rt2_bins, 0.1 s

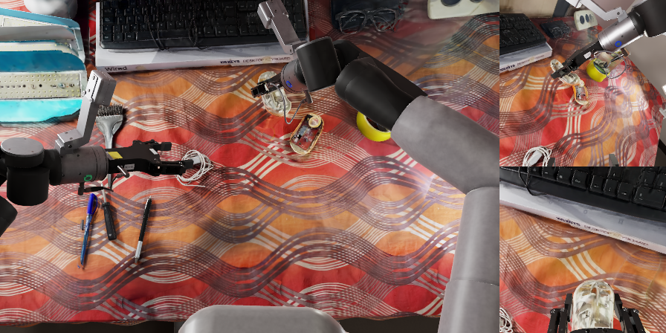R 554 -28 77, 22 26 -94, 33 -93 -18, 51. L 384 153 178, 23 -78 -58, -62 -57 53, 70. Camera 126 23 1100, 25 0 -97, -2 -100 0

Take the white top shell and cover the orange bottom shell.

0 123 132 136 151 130 122 217 132 123 129 109 146 129 0
